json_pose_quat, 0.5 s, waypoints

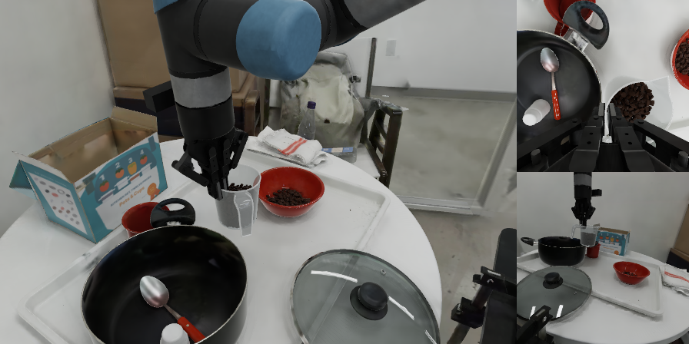R 604 47 209, -1 -9 -100, -19 -98 9, 4. Camera 288 400 544, 47 -69 -55, -83 -56 0
{"arm": {"position": [0.604, 0.047, 0.209], "rotation": [0.044, 0.994, -0.096, -0.003], "gripper": 0.004}}

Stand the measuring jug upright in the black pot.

{"arm": {"position": [0.596, 0.148, 0.207], "rotation": [0.046, 0.996, 0.079, 0.002], "gripper": 0.000}}
